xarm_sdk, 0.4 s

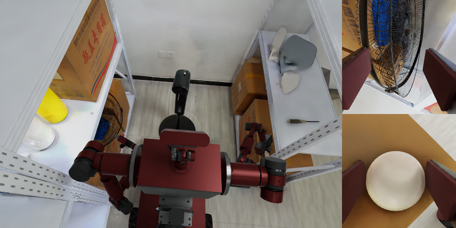R 306 -694 610, -39 -44 -81, -75 66 0, 56. L 297 430 746, 48 82 -33, -2 38 92, 52. Camera -175 37 2082, 46 2 -89, 8 -100 2
right.set_servo_cartesian([305.8, -694.1, 610.5, 179.7, -36.3, -130.9])
right.set_gripper_position(521)
left.set_servo_cartesian([296.6, 429.8, 746.0, 109.6, 11.5, 153.9])
left.set_gripper_position(480)

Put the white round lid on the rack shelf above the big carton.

right.set_servo_cartesian([307.0, -693.2, 616.5, 179.7, -36.3, -130.9])
right.set_gripper_position(148)
left.set_servo_cartesian([297.5, 431.6, 744.5, 109.6, 11.5, 153.8])
left.set_gripper_position(484)
